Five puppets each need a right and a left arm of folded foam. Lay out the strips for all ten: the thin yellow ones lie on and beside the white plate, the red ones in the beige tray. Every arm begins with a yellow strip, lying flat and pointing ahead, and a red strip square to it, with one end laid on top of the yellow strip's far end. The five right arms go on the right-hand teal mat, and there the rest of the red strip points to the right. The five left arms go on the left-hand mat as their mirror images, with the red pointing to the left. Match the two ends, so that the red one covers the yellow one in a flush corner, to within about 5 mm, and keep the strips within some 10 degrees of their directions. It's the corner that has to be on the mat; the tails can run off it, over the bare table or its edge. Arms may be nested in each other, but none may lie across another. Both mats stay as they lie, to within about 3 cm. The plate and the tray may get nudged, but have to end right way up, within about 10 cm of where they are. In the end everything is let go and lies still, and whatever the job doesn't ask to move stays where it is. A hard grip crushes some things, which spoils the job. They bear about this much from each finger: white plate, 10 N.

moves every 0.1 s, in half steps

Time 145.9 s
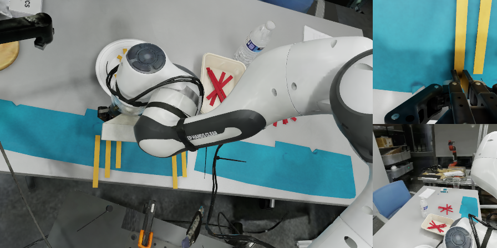C561 R523714336500600500400500494015e588566287

R500502500498500499510
R500502500
R501482498
R501462498
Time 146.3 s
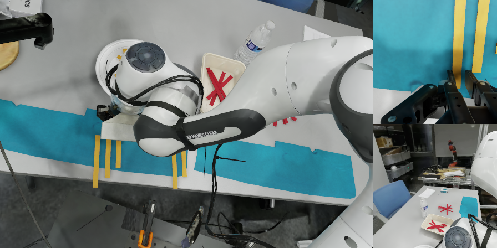C561 R523714336500600500400500495021e588565287

R507418501498496499500
R518380500500490497500
R547366507498484496506
R573366511498480493506
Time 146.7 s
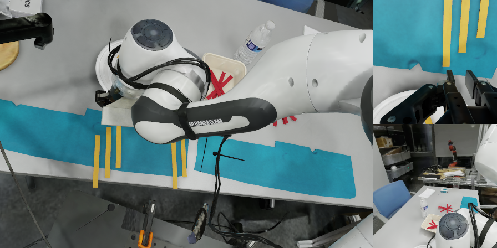C561 R522699340497600501400497492025e590558281

R593398515498480493505
R599428520498480493500
R576462508497484495500
R570482511497486497500
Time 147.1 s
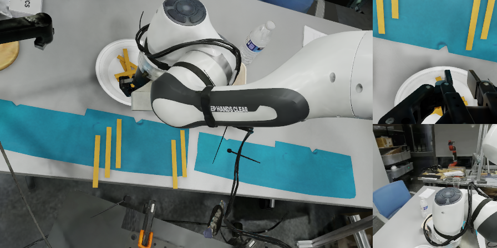C561 R534688345499600502401500485027e593550273

R568490517496486499500
R577492530496484499500
R584492541496484499500
R585496548497484500500
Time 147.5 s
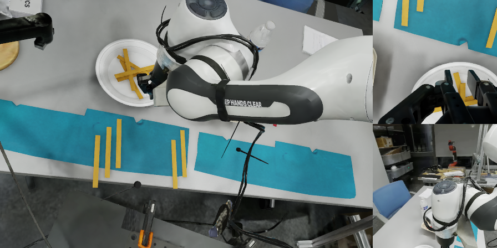C561 R544686350501600502402501479027e597550271

R583500548496486502500
R580506548495486503500
R580508548495484503500
R580510548495484503500
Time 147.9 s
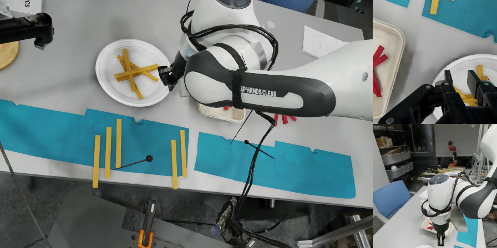C561 R556685357502600502404502473027e601553270

R580512548496484505500
R581512547496486505500
R581512547496486505500
R583512548495486503500
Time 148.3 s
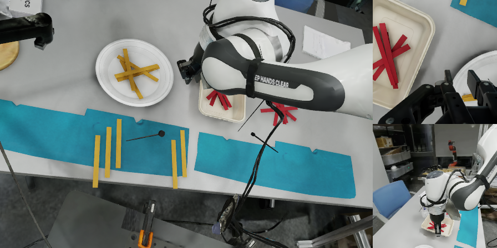C561 R567685365502600502406502467027e604557270

R583510548495484503500
R581510550495484503500
R583512548496484505500
R583514548496486505500
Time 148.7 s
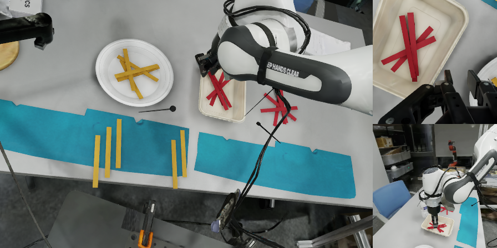C561 R579685373502600502408502461027e607562271

R584514547496486505500
R581514544496486505500
R574516540496486505500
R562516533495488503500
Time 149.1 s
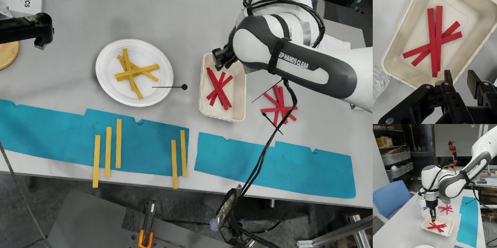C561 R589685379502600502410502456027e609566272

R551516526495492503500
R543516521495492503500
R537516519495494503500
R532514515495494503500
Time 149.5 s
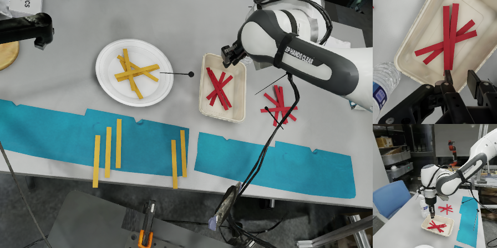C561 R595685383501600502411501454027e610570274

R528514511496496502500
R523514507494496500500
R523514504494496500500
R524514505494496500500
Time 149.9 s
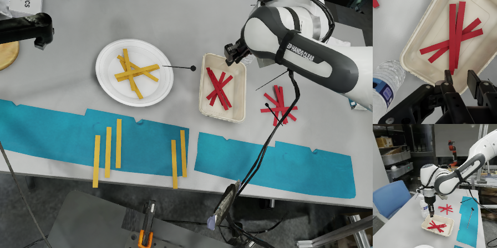C561 R597685385501600502412501453027e610572274

R527514505494496500500
R524516503494496500500
R520516499496496502500
R514516496495498503500
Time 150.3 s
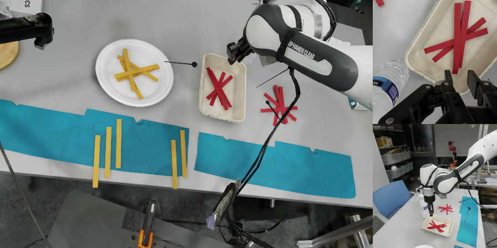C561 R599685386501600502412502453027e610573275

R512516495495498503500
R511514494494498500500
R512514492494496500500
R510512495
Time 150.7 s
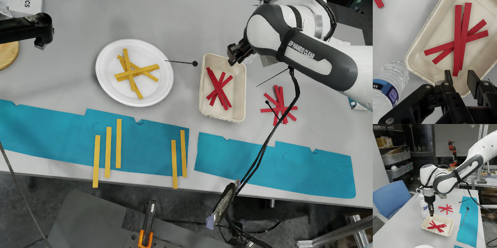C561 R600686386500600500412500452027e610574275

R507508498
R504504498
hold
hold
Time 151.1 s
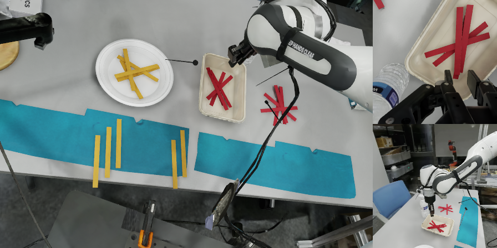C561 R601687386500600499413500451027e610575276

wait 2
R498516490
R495532482
R492556472
R488574468
R489586477
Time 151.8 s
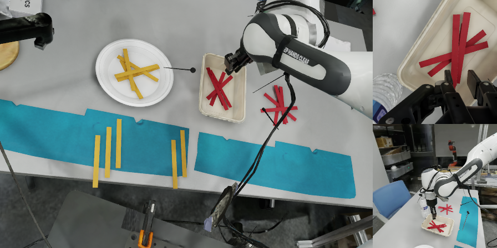C561 R600694381499600496413498451027e611576276

R489584485507502498500
R491568495508502499500
R492554501508502499500
R495542506508502499500
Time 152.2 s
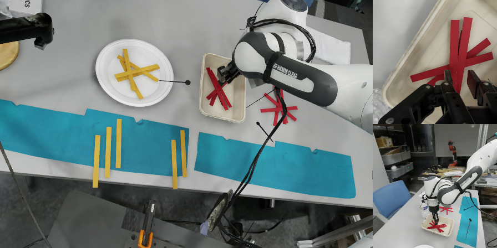C561 R599705379499600496413497450027e612581277

R496536510508504497500
R497532513508504497500
R497528516508504497500
R497522516508502497500
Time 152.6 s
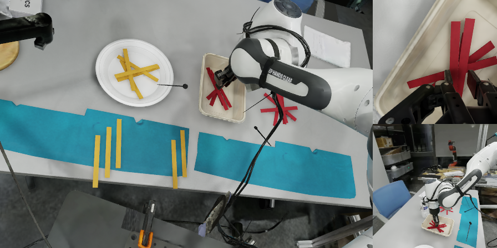C561 R599709378499600496413497450027e612583278

R498520514507502498500
R498522514508502499500
R498518514508502499500
R498516514510502498500
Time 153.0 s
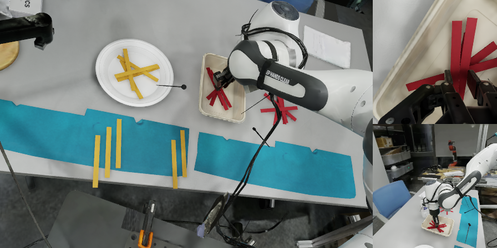C561 R599711378499600496413497451027e611585279

R498512514508502497500
R498510514508502497500
R498510514507502498500
R498510514507502498500
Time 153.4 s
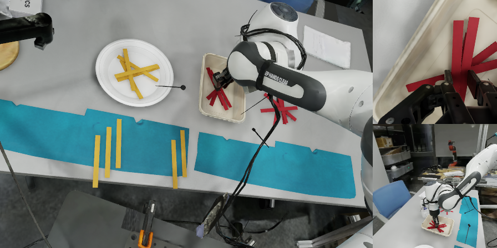C561 R599712379499600496413497450027e611586279

R497510513507504498500
R498508511507502498500
R498508511507502498500
R498506511507502498500
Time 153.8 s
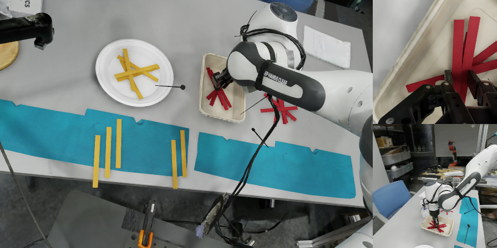C561 R599712379499600496413497451027e611586279

R498506511507502498500
R496504510507502498500
R498504506
R497502500
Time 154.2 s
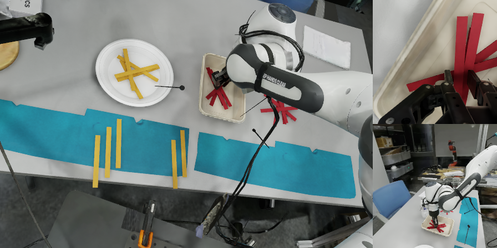C561 R599713380500600499413500451027e611587279

R497502497
R497502495
R497502495
R497502495
R497502495
R497502495
R497502495
R498502493
R498502493
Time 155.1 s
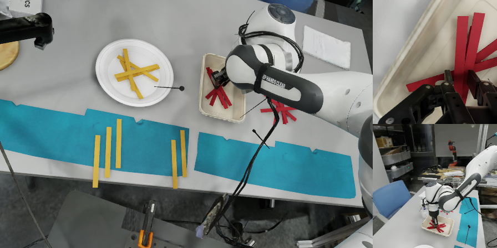C561 R599713381500600500413500451027e611587279

R498502493
R498502493
R500502494
R500502494
R500502494499500502473
R500502494499500502473
R501502496499500502476
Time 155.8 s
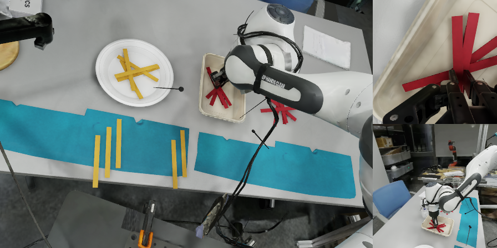C561 R598713380500600500413500451013e611586279

R507504498500502500485
R511504499500502500489
R511504499500502500489
R510504498500500500489
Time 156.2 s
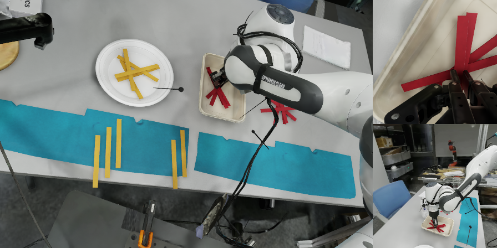C561 R598713380500600500413500451011e612586279

R510504498
R510504498
R510504498
R510502498
R510502498
R510504498
R510504498
R510504498
R510504498
R510504498
R510482498
R510460498
R508420497
R505380494498498499490
R484378473497484500490
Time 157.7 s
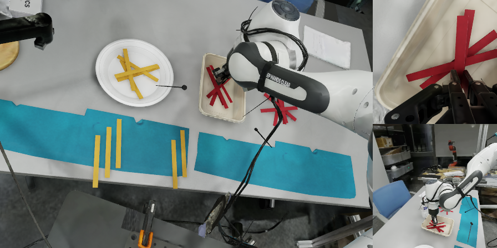C561 R598706382499600502413501451011e612583277

R465390448494472498490
R448424426491462498490
R440450416491456498490
R440466413493454496490
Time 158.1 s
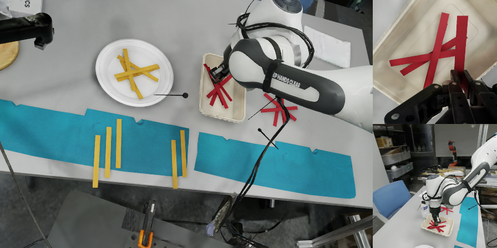C561 R589698374499600501422499438011e613574272

R445472420495452496490
R447472427500452497490
R449470434501452498490
R449468437503452497490
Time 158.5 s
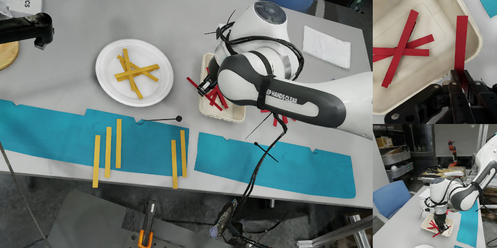C561 R578698362498600499437498422011e614569269

R450468438503452497490
R451468441502452494490
R452468442502452494490
R452468445504450495490
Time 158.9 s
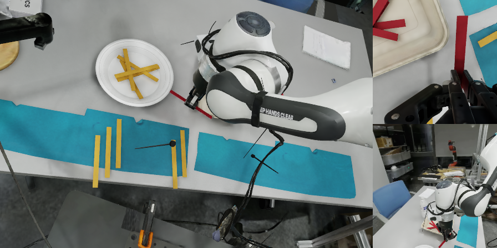C561 R567698352498600498456498410011e614566267

R454468446504450495490
R455472448504452495490
R456478451504452495490
R459494456504452495490
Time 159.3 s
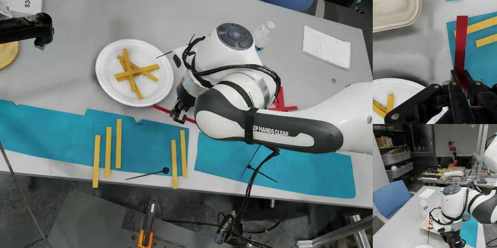C561 R557698342498600498477497403011e613563266

R462508461504452495490
R474528475504454495490
R485540490504460495490
R493540505505468497490
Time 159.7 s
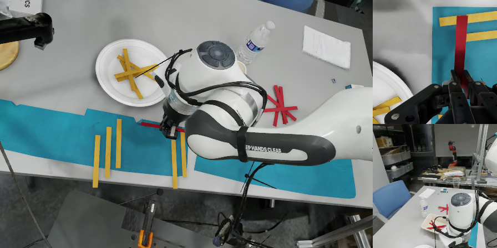C561 R551704334499600498497498400011e613564267

R497538519504478498490
R500532524504484498490
R504528532504490498490
R505524536504492498490
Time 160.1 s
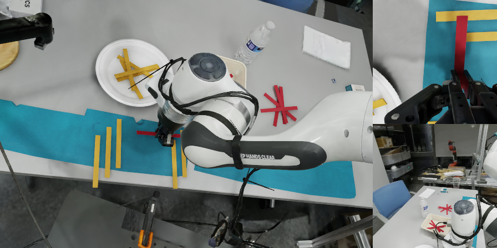C561 R550710331499600498503498400011e613567269

R507520538504494498490
R507514538504494498490
R507512538504496498490
R508512539504496498490
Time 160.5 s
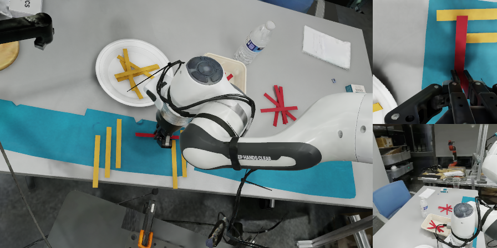C561 R550713331499600498504498400011e613570271

R508514539504496498490
R508510539504496498490
R507506538505496497490
R507500538505496497490
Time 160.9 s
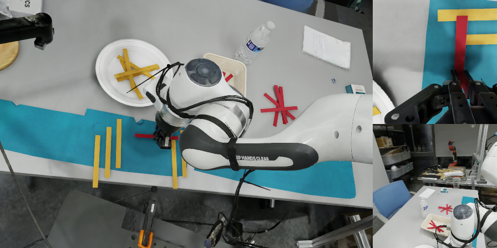C561 R550715331499600497505498400011e613571272

R507498538505498497490
R508496536
R510496538
R506496532
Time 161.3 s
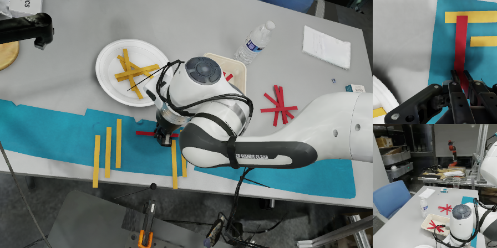C561 R551715334500600499505499400011e613572272

R503498521
R502498510
hold
hold
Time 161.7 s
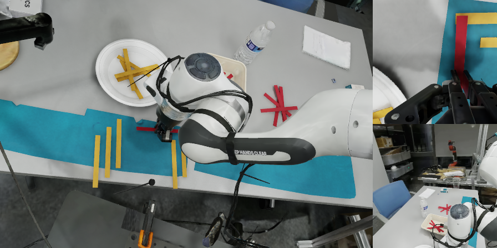C561 R551714337500600500505500400011e612572273

R501500496
R501500496
R503500497
R503500497
R503500497
R503500497
R503498497
R503498497
R505496497
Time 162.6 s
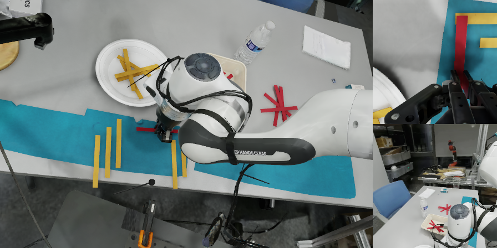C561 R551715336500600500506500400011e612572273

R507494498
R505496497
R505498497
hold
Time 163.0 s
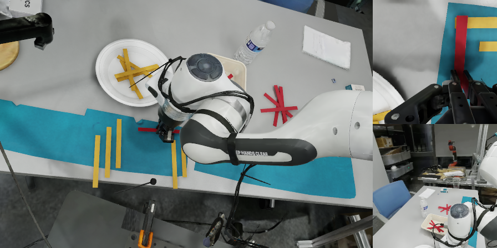C561 R552715336500600500505500400011e612572272

hold
R498498496
R497498497
R497498497
R497498497
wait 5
R501498498500500500514
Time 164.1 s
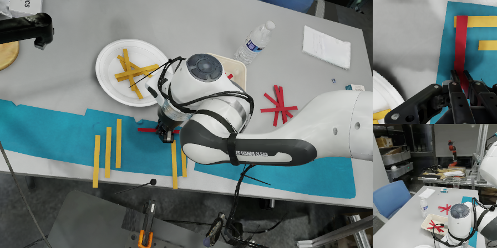C561 R552714336500600500506500400011e612572272

R501498498500500500510
R501498498500500500510
hold
R502480501
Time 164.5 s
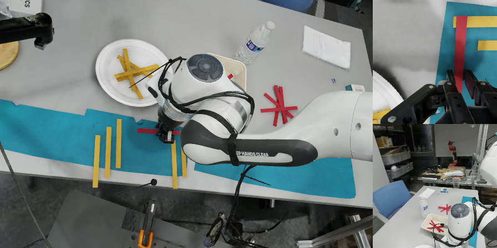C561 R552714336500600500506500400021e613572272

R502460501
R504424501500512500500
R508396499498526499500
R523382507498538496506
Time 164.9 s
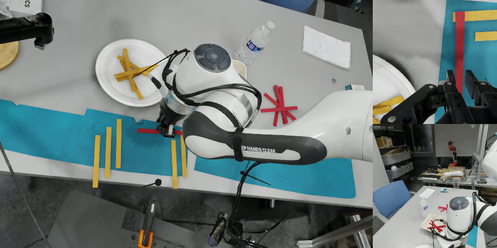C561 R551705338497600500499500400022e614568268

R536380513500546494506
R554398526498550493500
R565416538498552493500
R570444548500552494500
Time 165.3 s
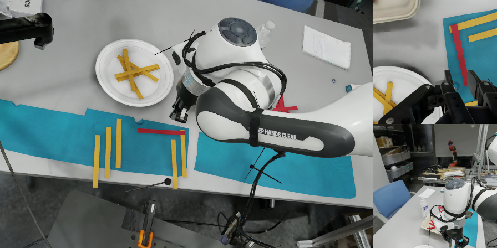C561 R557690342499600500476499403027e613558261

R571462559500550497500
R568478565500548497500
R566488571498548499500
R566496574498548499500
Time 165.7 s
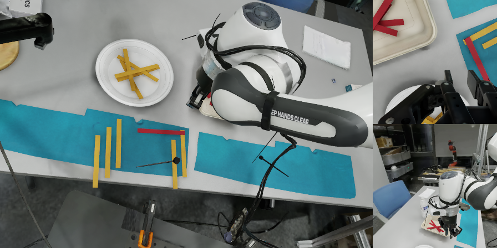C561 R568686350500600500455500411027e613557260

R563502577500546500500
R561506580500546500500
R556510581499546502500
R556510581499546502500
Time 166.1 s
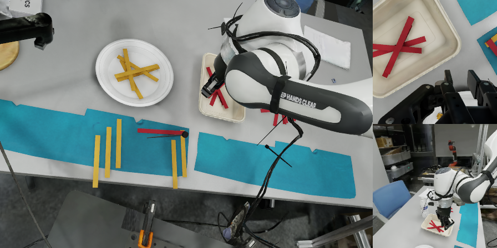C561 R579685359500600501437501423027e613559262

R555510583499546502500
R558510583499548502500
R558512583497548500500
R555512580497546500500
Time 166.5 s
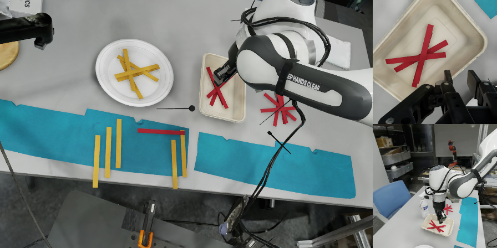C561 R589685368500600500421500438027e613563265

R549512575497540500500
R540512564499534502500
R534512556500528500500
R527510548500524500500
